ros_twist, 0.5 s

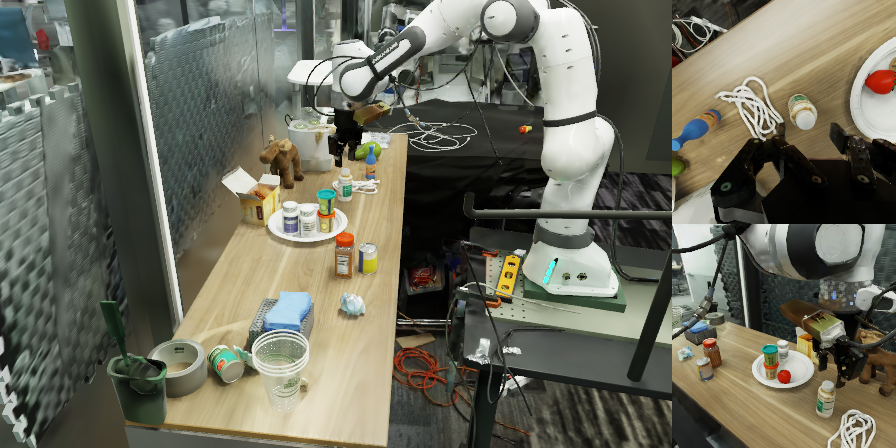R 595 -205 122, 1 1 -100, 37 93 1, 55. Camera 201 1320 769, 23 -85 -48, -96 -27 0

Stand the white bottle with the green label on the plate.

twist: {linear: {x: 0.000, y: 0.001, z: 0.000}, angular: {x: 0.00, y: 0.00, z: 0.00}}
gripper: {position: 0.055}
